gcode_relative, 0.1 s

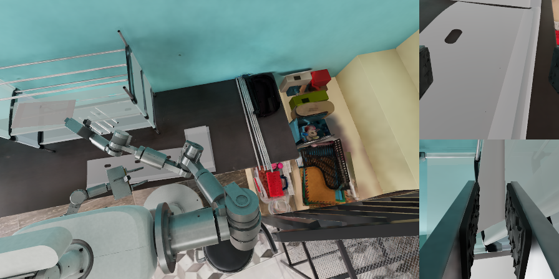R 546 266 338, 67 72 -20, -14 -14 -98, 15. L 270 24 85, 20 -90 -39, -98 -22 0, 70. Camera 70 -319 1260, 27 -5 -96, -20 -98 0

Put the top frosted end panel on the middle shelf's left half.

T1 G91 G1 X0.3 Y0.1 Z1.2 A-2.3 B1.8 C-0.1 S19.8
T2 G91 G1 X0.0 Y0.0 Z0.0 A0.0 B0.0 C0.0 S69.9
